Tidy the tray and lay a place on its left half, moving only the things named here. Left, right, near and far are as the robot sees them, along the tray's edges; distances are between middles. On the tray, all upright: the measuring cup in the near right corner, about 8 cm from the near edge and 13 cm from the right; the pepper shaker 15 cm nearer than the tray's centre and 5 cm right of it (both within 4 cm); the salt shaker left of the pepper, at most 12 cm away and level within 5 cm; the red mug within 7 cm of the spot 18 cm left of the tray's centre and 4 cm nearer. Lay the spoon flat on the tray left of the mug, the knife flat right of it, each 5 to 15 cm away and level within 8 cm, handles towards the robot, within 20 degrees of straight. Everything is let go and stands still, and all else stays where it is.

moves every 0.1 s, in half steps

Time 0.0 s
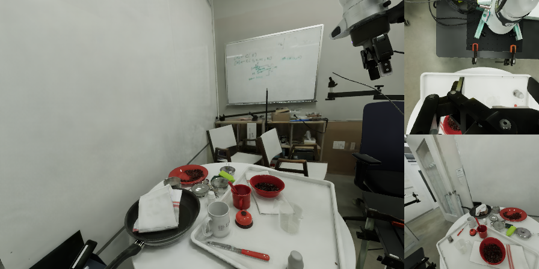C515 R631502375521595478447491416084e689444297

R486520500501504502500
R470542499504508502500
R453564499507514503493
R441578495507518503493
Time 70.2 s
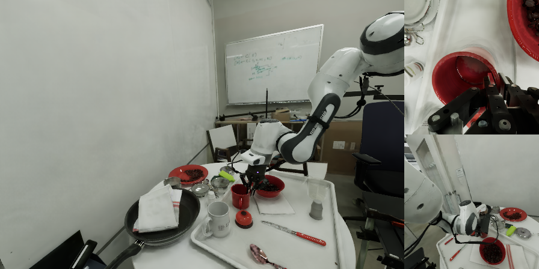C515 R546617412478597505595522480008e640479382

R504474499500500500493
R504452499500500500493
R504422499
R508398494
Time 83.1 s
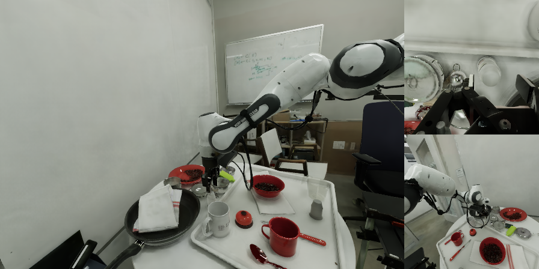C515 R505610415501600500450501414058e603497366

R500494500
R502496499
hold
R503500498
R504500499
R504500499
R504500499
R504500499
R504500499
R504500499
R504500499
R504498499
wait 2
R503496500
R499520506
R494544509
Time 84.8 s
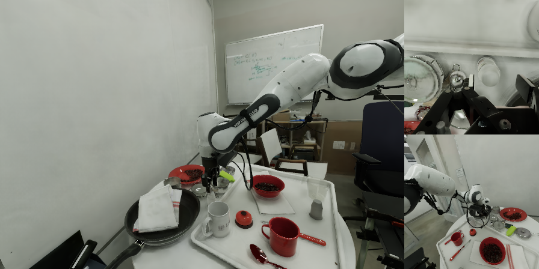C515 R505610415502600500450501414058e602498366

R492568510
R489586508
R480580509501498504494
R475568510502498506494
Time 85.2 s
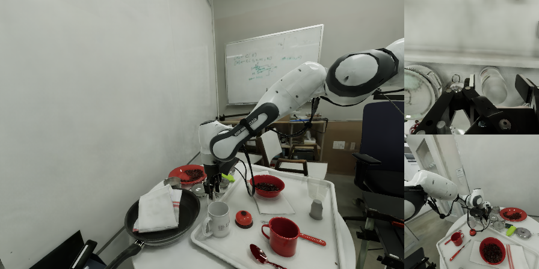C515 R507620414503600499449501414054e601502366

R474544511503498505500
R473524514503498505500
R473514514503498505500
R476510514503498505500
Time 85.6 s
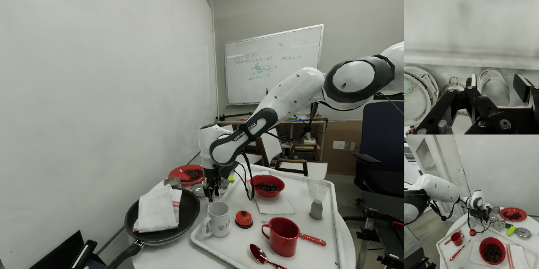C515 R506622414503600499449501414052e600506366

R479510512
R481512511
R482512510502498503486
R486508507502498503486
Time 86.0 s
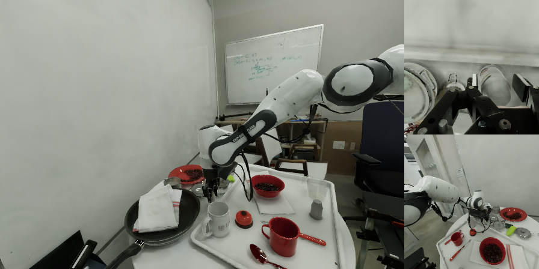C515 R505624415502600500450501413045e600507366

R490504507501500502482
R496498505501500502491
R500498503500500500462
R503498500500500500462
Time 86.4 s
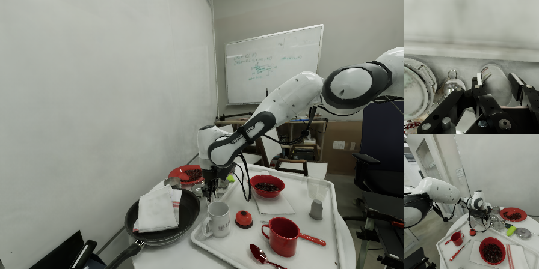C515 R503624416501600500450501413038e599509366

R504472499500500500462
R503446498
R503406498
R507374495
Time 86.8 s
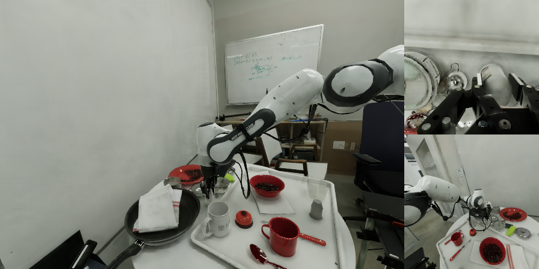C515 R502618418499600502450501413038e600507365

R514394488
R522426480495500493490
R529462475494500495490
R529486475494500495490
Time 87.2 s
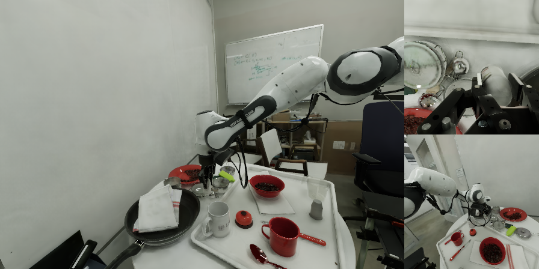C515 R500608419499600503450502413038e601501365

R527494476494500495490
R525490480494500495490
R522488482495500496490
R520490484
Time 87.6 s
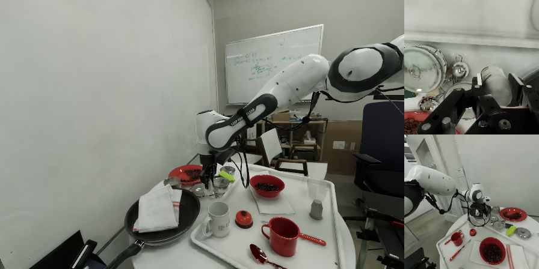C515 R502607417500600502450501413038e601499365

R514496485
R509502489
R503506493
R499506498
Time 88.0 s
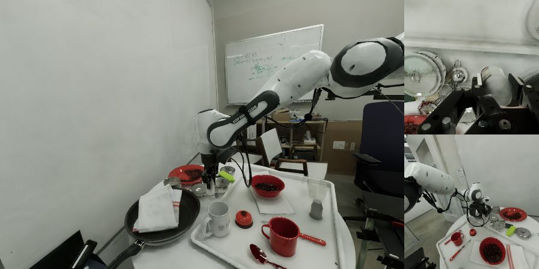C515 R504607415501600500451501413038e602496365

R497504502
R495502503
R495502503
R495502503
R495502503
R495502503
R495502503
R495502503
R495502503
R495502503
R495502503
R497504502
R497504502
R498504501
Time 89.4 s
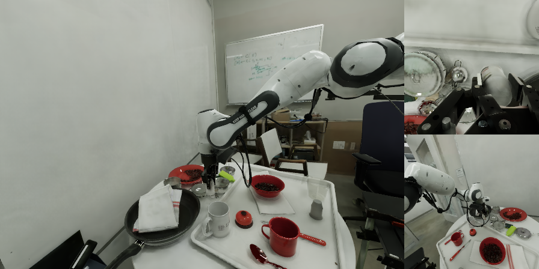C515 R504607416501600500450501413038e602496365

R498504501
hold
hold
hold
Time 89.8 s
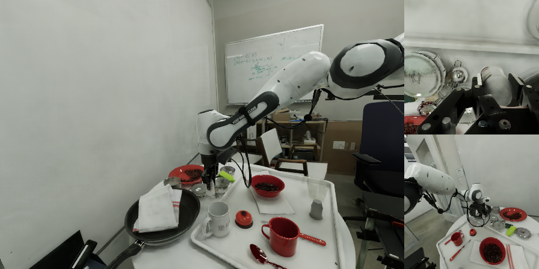C515 R504607416501600500450501413038e602497365

hold
R521500488
R543502478
R571504465
R597498457
R615490452
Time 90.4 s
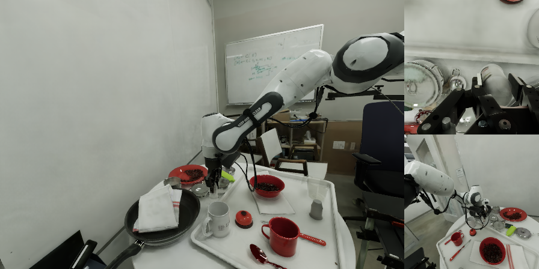C515 R509611413500600500451499413038e605492366

R599482460
R603480455
R607480450
R616484446
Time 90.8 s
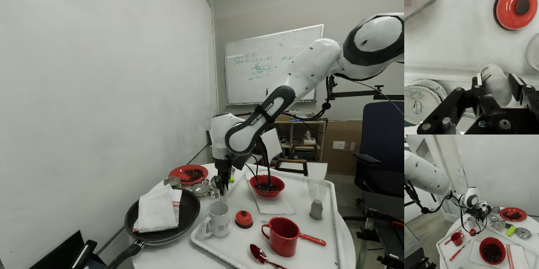C515 R519611408500600499451499413038e610483365

R602486454
R607484455
R610484455
R619486451
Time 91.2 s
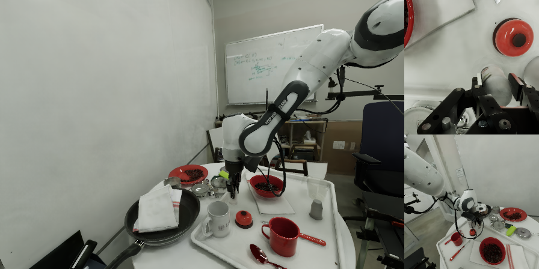C515 R530611402500600498451499413038e615475364

R604486460
R607484457
R608484456
R617486451
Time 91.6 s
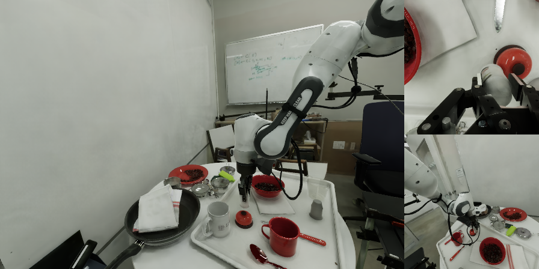C515 R541612397500600498451499413038e619469362

R601484459
R604484457
R607484457
R616484453
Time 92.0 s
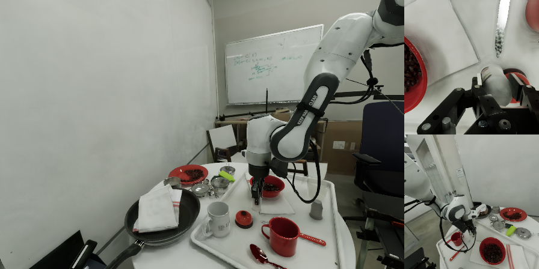C515 R552613392500600498450499413038e623464359

R599484460
R602484458
R606484456
R615486452
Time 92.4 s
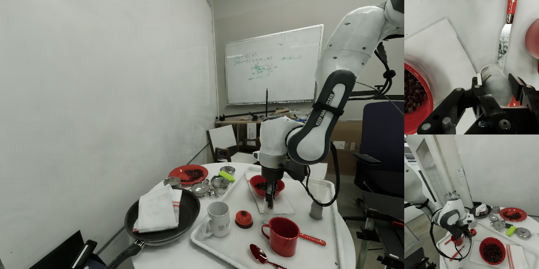C515 R563613387501600498450499413038e626460357

R598484459
R600486458
R603486455
R611488450
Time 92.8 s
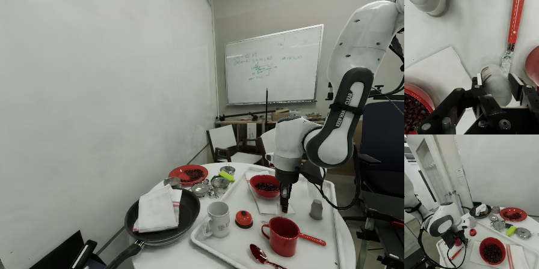C515 R574614383501600499451499413038e629456355

R594488457
R596490455
R595494454
R596496453
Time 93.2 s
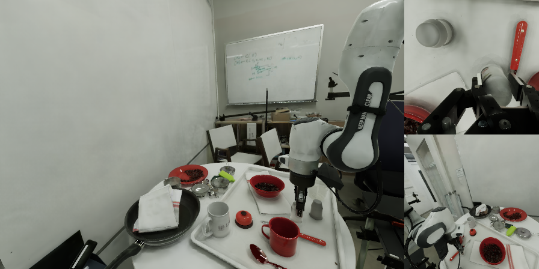C515 R585616378501600499451500413038e631454353

R585494453
R570498456
R556500461
R546504465
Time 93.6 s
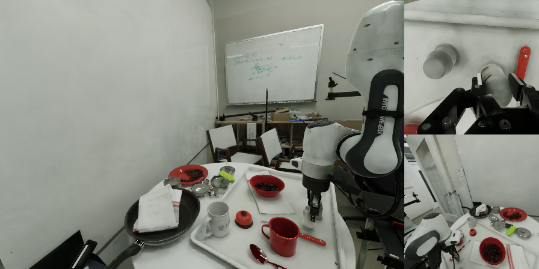C515 R594618375502600500451501413038e631454352

R540504467
R533504470
R523508474
R517512476
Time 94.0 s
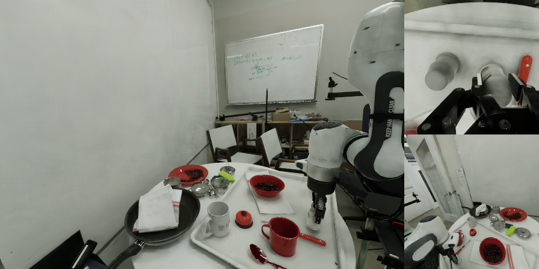C515 R597619374502600501451502413038e629454351

R514514478
R514514478
R512512479
R510510483
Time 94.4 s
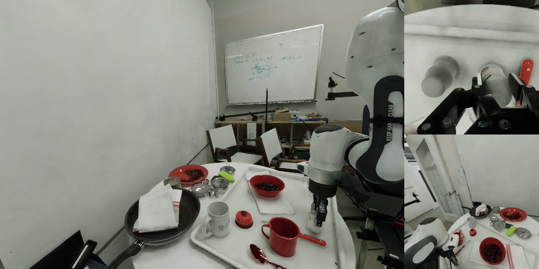C515 R597622373502600501451502413038e627456352

R509506484
R507504485
R507502485498502501518
R509500484498502501518
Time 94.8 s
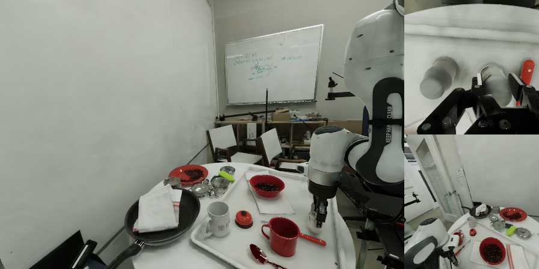C515 R597622373502600501451502413040e626457352

R509500484498502501518
R509500484498502501512
R510500486
R509498489
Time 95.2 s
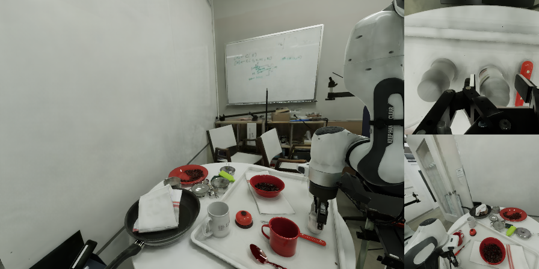C515 R598623372501600500450501413056e626457352

R508496490
R504496495
R502496499
R500496500
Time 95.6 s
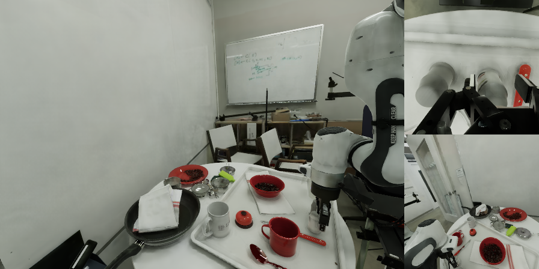C515 R598623371501600500450501414056e626457352

R501496502
R500496500
R500496500
R500496500
R500496500
R500496500
R500496500
hold
R500470500
R500444500
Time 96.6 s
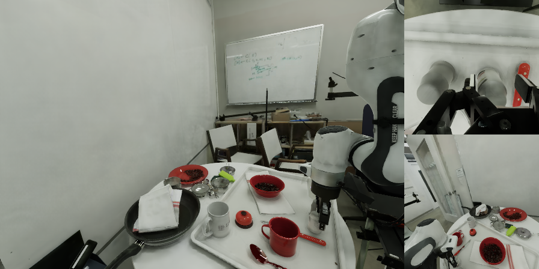C515 R598621371500600500450500414056e628455351

R503398500500500500512
R508362504500500497512
R517346507502498496526
R526344506502496496517e592416292
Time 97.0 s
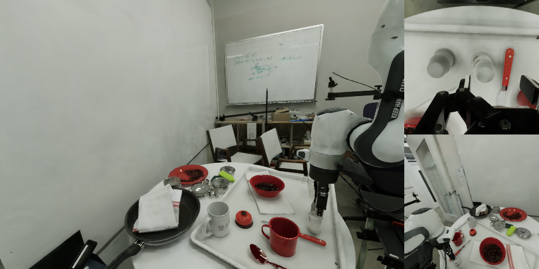C515 R595605372499600499448499415072e642445341

R529388499504496495516e557444326
R524428493502494496508e531468376
R520464491500494497500
R515488494
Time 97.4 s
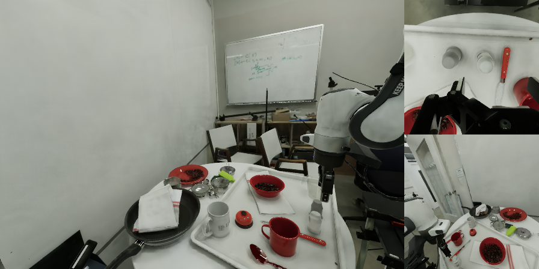C515 R598594372500600503449502414084e648439323

R509500496
R502502496
R498502497
R496502498
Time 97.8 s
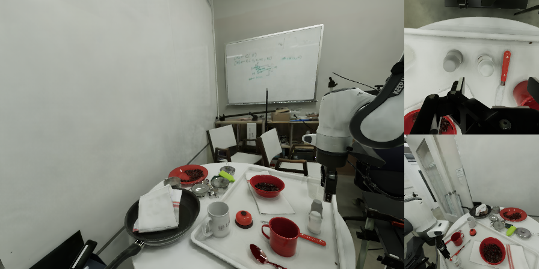C515 R599594371501600501450502414084e648439321

R493500500
R491500501
R492500503
R494500502
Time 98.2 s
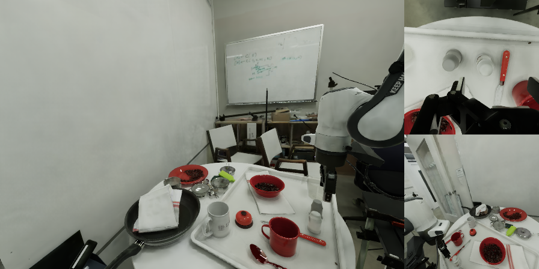C515 R599593371501600501450501413084e648439321

hold
hold
hold
hold
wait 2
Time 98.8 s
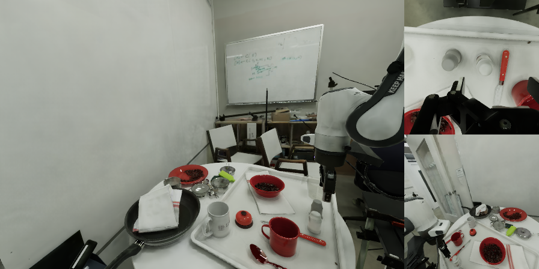C515 R598594371501600500450501413084e648439322

hold
hold
hold
hold
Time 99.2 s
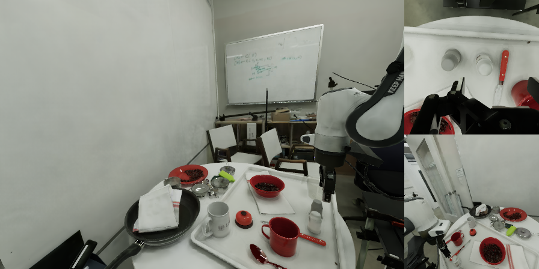C515 R598594371501600500450500413084e648439322

hold
hold
hold
hold
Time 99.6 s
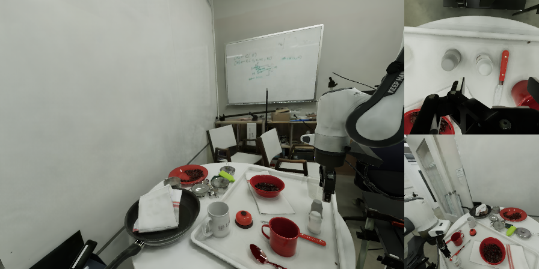C515 R598594371501600500450500413084e648439322

hold
hold
hold
hold
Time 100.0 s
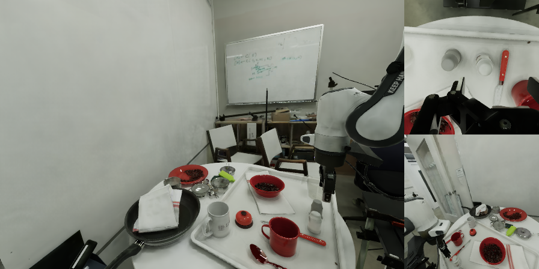C515 R598594371501600500450500413084e648439322

done
